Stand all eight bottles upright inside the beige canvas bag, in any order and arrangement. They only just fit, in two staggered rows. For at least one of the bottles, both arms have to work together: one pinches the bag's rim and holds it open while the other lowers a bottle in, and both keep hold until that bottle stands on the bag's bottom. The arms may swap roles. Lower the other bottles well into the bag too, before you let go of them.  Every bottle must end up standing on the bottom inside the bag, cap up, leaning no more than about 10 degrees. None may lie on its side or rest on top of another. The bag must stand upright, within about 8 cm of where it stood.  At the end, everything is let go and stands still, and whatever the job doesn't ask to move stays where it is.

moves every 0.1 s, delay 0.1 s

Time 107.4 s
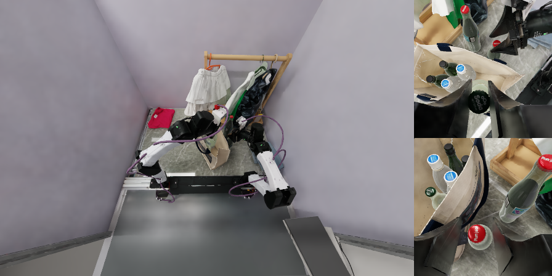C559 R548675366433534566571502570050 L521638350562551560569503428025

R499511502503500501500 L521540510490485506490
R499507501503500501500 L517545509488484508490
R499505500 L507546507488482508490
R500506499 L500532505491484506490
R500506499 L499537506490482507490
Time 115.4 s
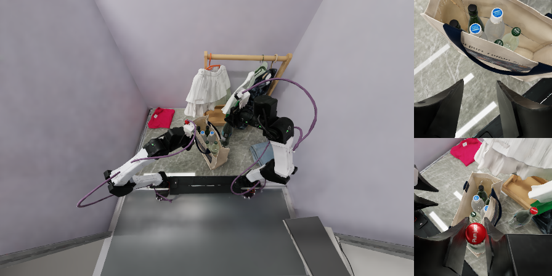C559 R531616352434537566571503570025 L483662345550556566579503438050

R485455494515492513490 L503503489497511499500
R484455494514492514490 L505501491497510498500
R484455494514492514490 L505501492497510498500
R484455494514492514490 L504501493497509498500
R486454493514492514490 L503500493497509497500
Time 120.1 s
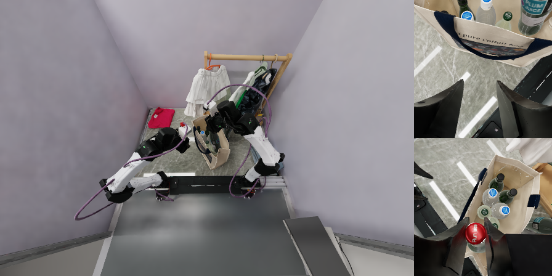C559 R509641354436560549560499580025 L479662341559558557569500428050

R518555479483501480490
R519563478483501480490
R519568477485501483490
R521560476489501488490
R520544476495501495490
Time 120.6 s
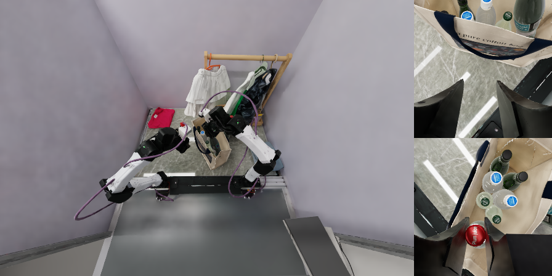C559 R509660354447574541560499580026 L479662341559558557569500428050

R518532479
R516523482501501502490
R514521485501501503490
R513518487502501504490
R512513488504501505490
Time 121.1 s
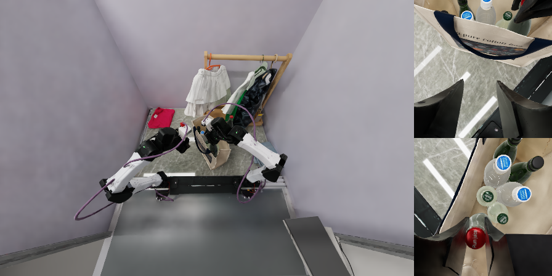C559 R512672350445572542561499580025 L479662341559558557569500428050

R511509489505501506490
R509506490506500507490
R508504492506500507490
R507504494507500507490
R506505495506500506490
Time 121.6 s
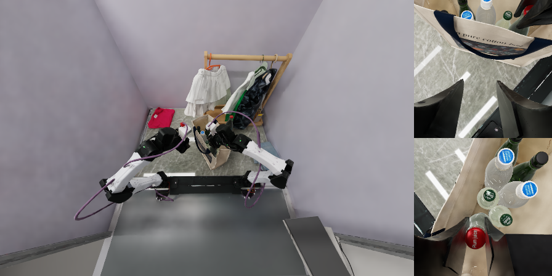C559 R513677348439564547561500579025 L479662340559558557569500428050

R505505496506500505490
R504505497504501503490
R504504498503501502490
R504504498
R505505497
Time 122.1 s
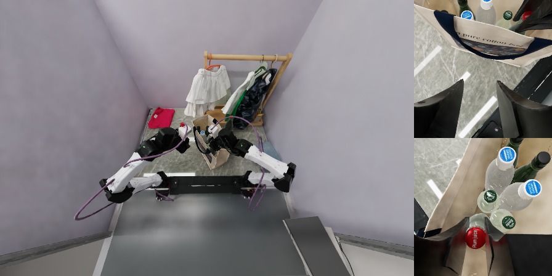C559 R514680348435557550561500579025 L479662340559558557569500428050

R506506496
R506507496500500497490
R506507496499500496490
R507507495499500496490
R507507495499500496519
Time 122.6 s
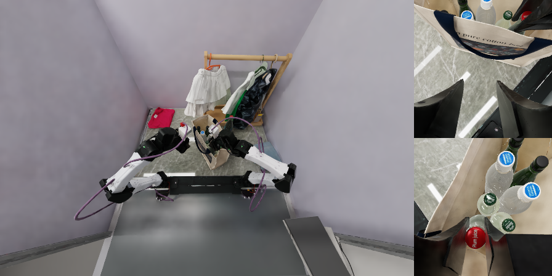C559 R513680348433555551561500579025 L479662340559558557569500428050

R507507495499500496519
R507507495499500496518
R510519491495500492500
R510531490491500488500
R510534490490500487500
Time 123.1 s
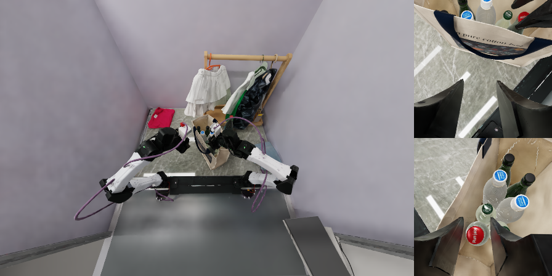C559 R512673350430545556561498579043 L479662340559558557569500428050

R511534491490500488500
R512529491491500489500
R511522492492500491500
R509514493494500493500
R507507494495500495500
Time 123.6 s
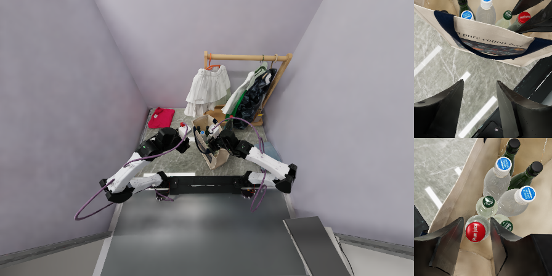C559 R513678349433553553561498579043 L479662340559558557569500428050

R506489495497500498500
R505472496
R510454498499502502507
R514443501500503504507
R521451512501506505505
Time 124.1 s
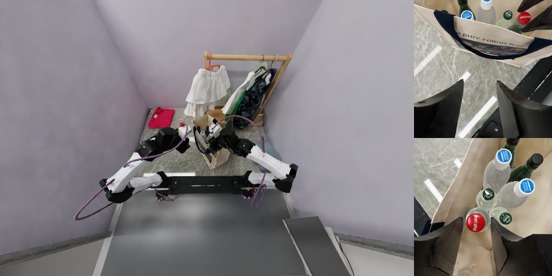C559 R516674347436557551561498579047 L479662340559558557569500428050

R527464521501509505500
R525479522500509504500
R523483525502509505500
R519480529505508507500
R520478537507510508500
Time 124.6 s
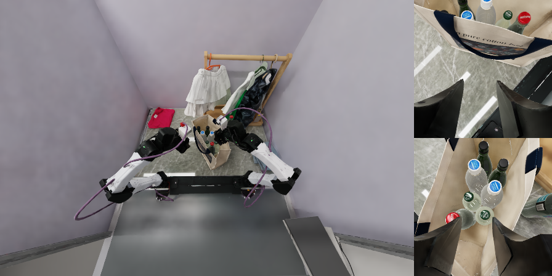C559 R525666355442555560571499570049 L479662340559558557569500428050

R513478531507507508500
R511479533508507508500
R511481535509507508500
R515480542510509508500
R512482535509507507500
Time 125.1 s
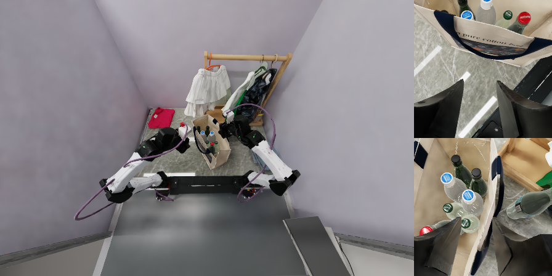C559 R533663368448549570581500559049 L479662340559558557569500428050

R511485535509507506500
R513485536509508506500
R518485542510510506500
R515487535509508505500
R514487535509508505500
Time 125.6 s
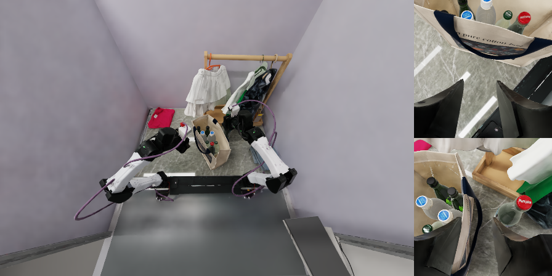C559 R540660381456541580588500548049 L479662340559558557569500428050

R514486534510509505500
R517486537510510505500
R517487535509510505500
R516487530508509504500
R513486525508508504500
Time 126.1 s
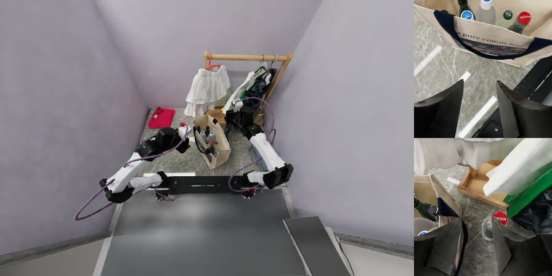C559 R545660392464535586592499539049 L479662340559558557569500428050

R511485521508507504500
R510484518507506504500
R510485516507506504500
R509486515506505504500
R508485514506505504500
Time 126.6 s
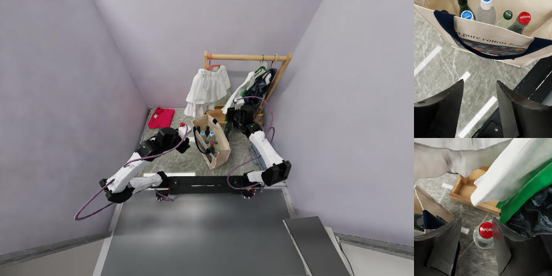C559 R548659398469531590594499533049 L479662340559558557569500428050

R508485513506505504500
R508485513506505504500
R507485510505504504500
R506485508505503503500
R505485506505502503500
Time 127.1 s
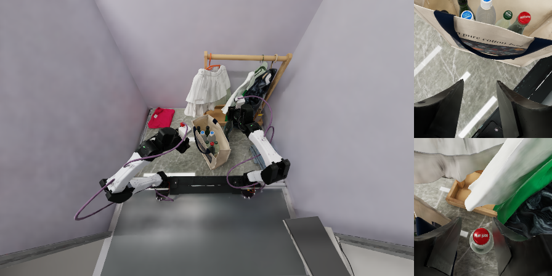C559 R550659401471530591595499530049 L479662340559558557569500428050

R504485506505502503500
R504485505505502503500
R504485505504502503500
R503487504504502503500
R502488503503501502500
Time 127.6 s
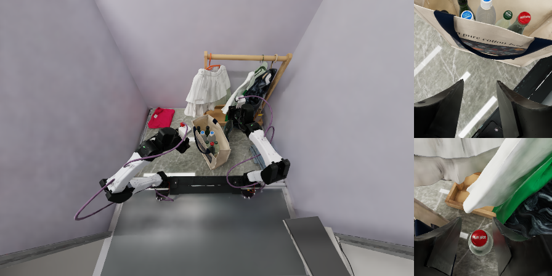C559 R550658401472528592596500529049 L479662340559558557569500428050

R500490502503501502500
R500491501
R500494501
R500497500
hold
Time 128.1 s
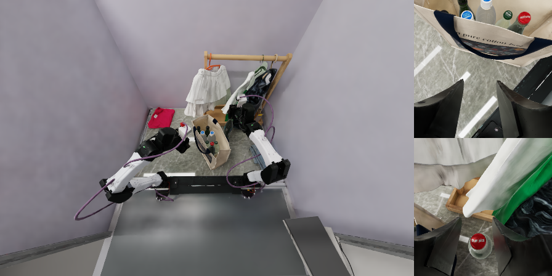C559 R551656402472525593596501528049 L479662340559558557569500428050

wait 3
R500505499
R500508500
R500516500
R500526501
R500528500
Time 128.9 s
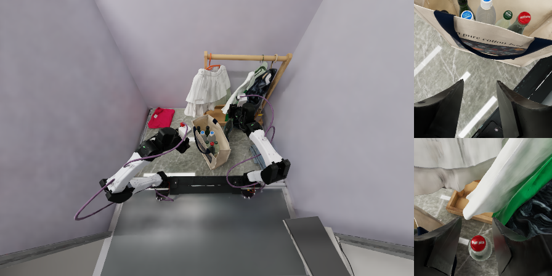C559 R551655403472523593596501528049 L479662340559558557569500428050

R500531499497499499500
R500525499
R500525499
R500525498
R500523498
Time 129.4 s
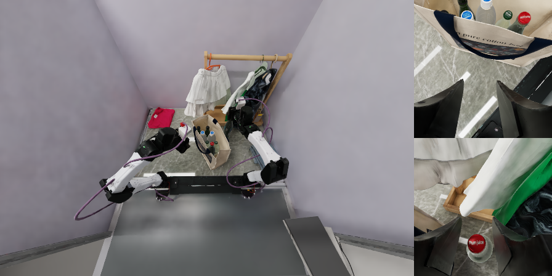C559 R551663404473524593596501528049 L479662340559558557569500428050

R499520498
R499521498
R499522498
R499522497
R499522497
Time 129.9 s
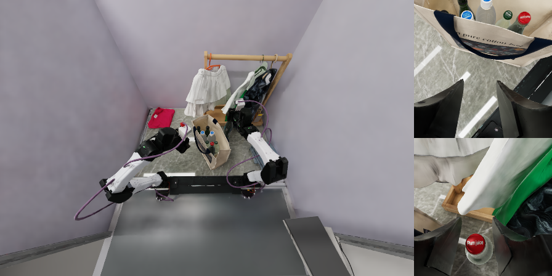C559 R551665404473523593596501528049 L479662340559558557569500428050

R499520497497499499500
R499519497497499499500
R499517497497499499500
R500518497497499499500
R500519496497499498500
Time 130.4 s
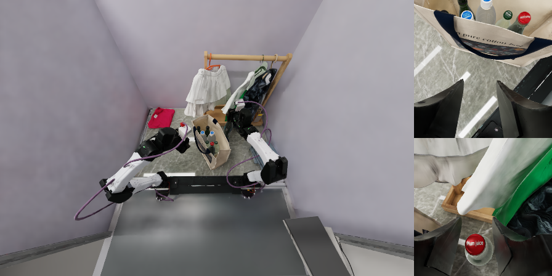C559 R551665404473522594596501528049 L479662340559558557569500428050

R500519496496499498500
R500516496497499498500
R499507498
R499504498
hold
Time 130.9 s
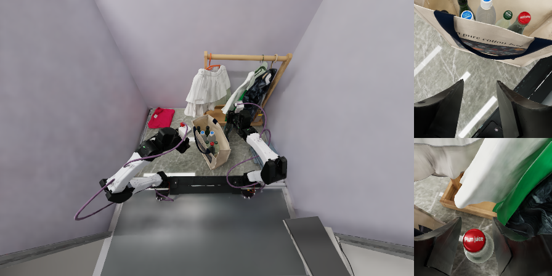C559 R551670403473525593596501528049 L479662340559558557569500428050

hold
R499498500
R499498500
R499498500
R499498500
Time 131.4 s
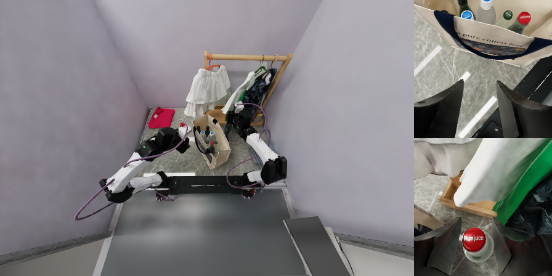C559 R551671403473526593596500528049 L479663340559558557569500428050

hold
hold
hold
R500499500500500501460
R500499500500500501460
R500499500500500501461
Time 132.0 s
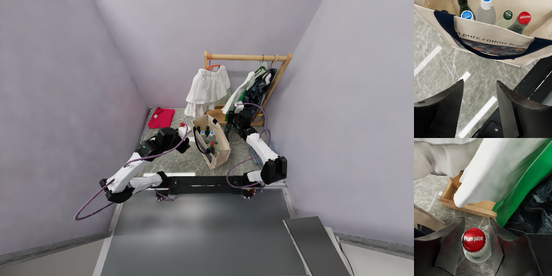C559 R551671403473525593596500528032 L479663340559558557569500428050

R500499500500500501475
R500499500500500501475
R500499500500500501475
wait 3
R500498500
R500493500
R500488499
R500473496
R500459492502500501490
R500438485505499502490
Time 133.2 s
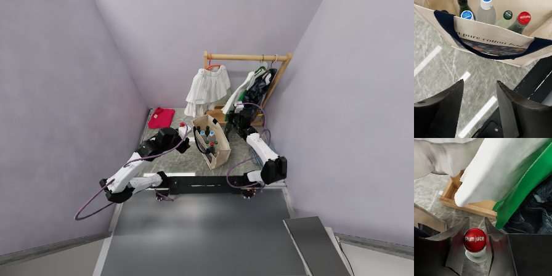C559 R551671403473528592596500529025 L479663340559558557569500428050

R499418480511498504490
R500418484514498505490
R499418489518499506490
R497418497522499507490
R496417503524499507490
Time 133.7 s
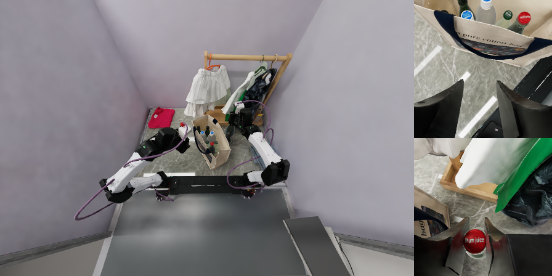C559 R552671396474541587596501529025 L479663340559558557569500428050

R495416505525499508490
R495416505525499508490
R495418506525499508490
R495425506524499507490
R495417501523498507490
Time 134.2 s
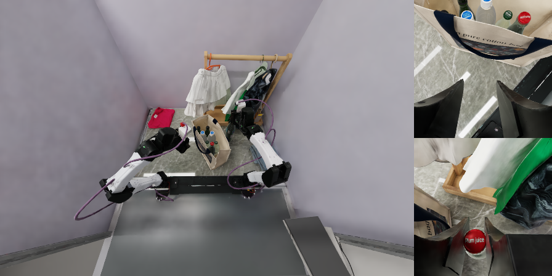C559 R553663396473536589596501529025 L479663340559558557569500428050

R494415496521498507490
R494412495518498506490
R494412494516498505490
R494415494514498505490
R494421498513499504490
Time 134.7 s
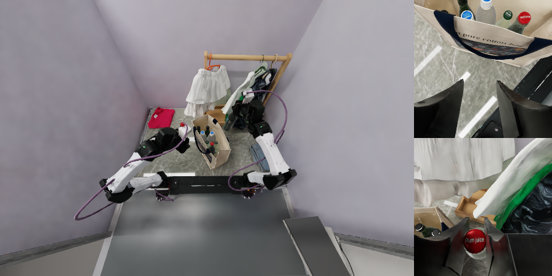C559 R551632391468514594595501532025 L479663340559558557569500428050

R492429505511499504490
R490439511508499503490
R487448512506498502490
R485453510505497502490
R479466501503493501490
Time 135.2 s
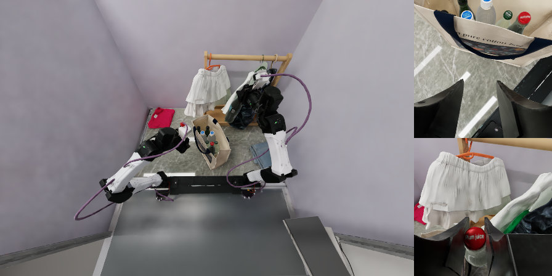C559 R549600385465497593594501535025 L479663340559558557569500428050

R473478493501490500490
R475493496499490499490
R469506494497488498490
R465514494496486497490
R461517492495485497490
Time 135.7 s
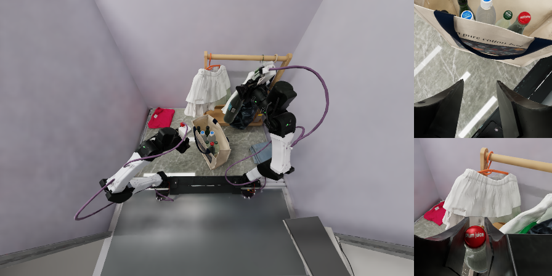C559 R543588375453493588588501547025 L479663340559558557569500428050

R461513485497483498490
R464507482499484499490
R469502482500486500490
R474501487501489500490
R476503495500491500490
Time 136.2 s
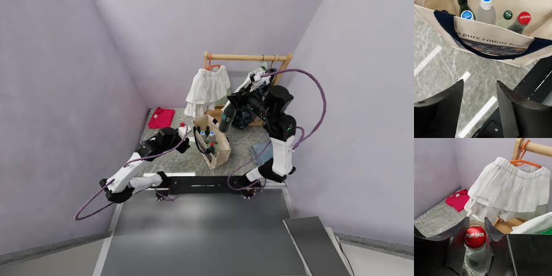C559 R532591363436499577577501564025 L479663340559558557569500428050

R478503502500494500490
R480502505501495500490
R481500507501496500490
R483499508502497501490
R484498508502497501490
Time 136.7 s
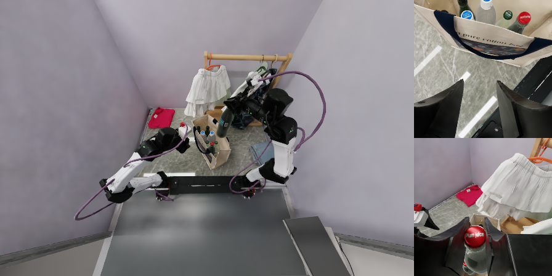C559 R528593357429502571571502571025 L479663340559558557569500428050

R482500511502497501490
R481501512
R482501512501498500490
R483501514
R486501516
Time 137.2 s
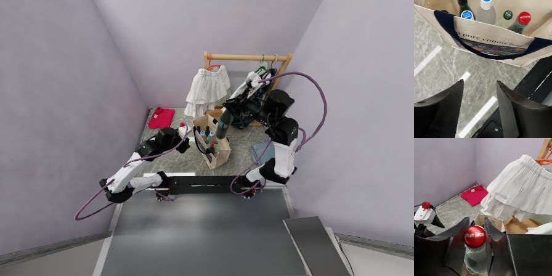C559 R527592353426501568568502574025 L479663340559558557569500428050

R485502520
R484504522
R484504522
R484504522
R484504522
R485503520
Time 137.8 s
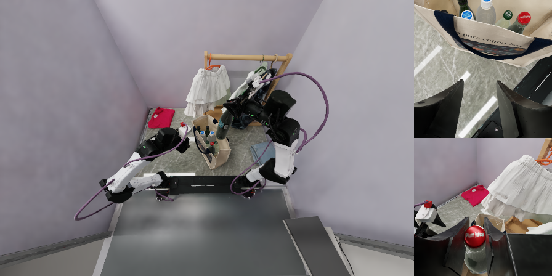C559 R527592353426502567567502574025 L479663340559558557569500428050

R488500515
R494495508503500502490
R500488502505500504490
R502483498506500505490
R503481498507500505490
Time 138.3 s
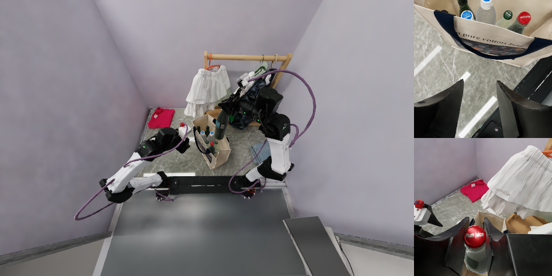C559 R522597359426508567567502574025 L479663340559558557569500428050

R505480496507500505490
R505480496507500505490
R504480495506500505490
R503482496506500505490
R501484498505500504490
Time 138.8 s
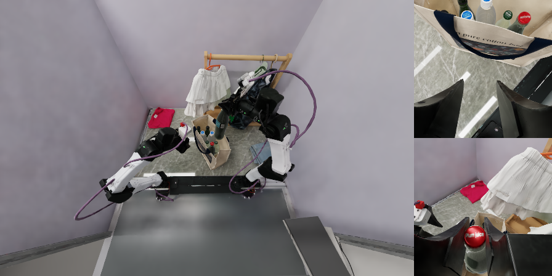C559 R523596358426506567567502574025 L479663340559558557569500428050

R500486501505501504490
R498490503504500503490
R497494504504500503490
R494504507503500502490
R491513508503500502490
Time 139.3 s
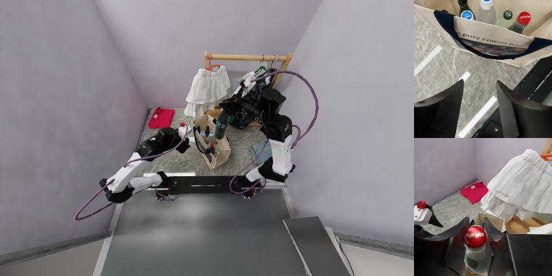C559 R523596357426505567567502574025 L479663340559558557569500428050

R488520512502500501490
R486523515501500500490
R482520518501500499490
R480519519501500499490
R483518515500500498490
